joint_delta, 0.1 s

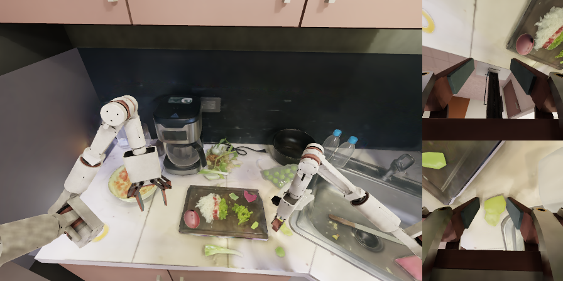R joints 147 -61 -139 -101 64 116 12, 443 -256 168, 1 0 -100, 70 -72 0, 48. L joints -130 -90 132 -115 -65 138 -102, 421 181 326, -25 -8 -97, 28 -96 0, 63. Torso joints 601. Base. Camera 112 1 843, 77 0 -64, 1 -100 0

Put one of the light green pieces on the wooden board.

R500500500500500500500494 L500500500500500500500501 B500500500
